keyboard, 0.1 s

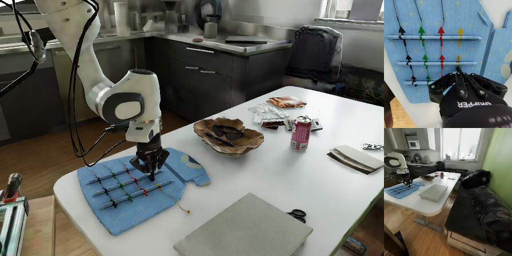R -129 553 779, 1 100 1, 84 -1 54, 1. Camera 572, 0 44 90, 100 0 0

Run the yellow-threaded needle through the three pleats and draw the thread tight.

> z15
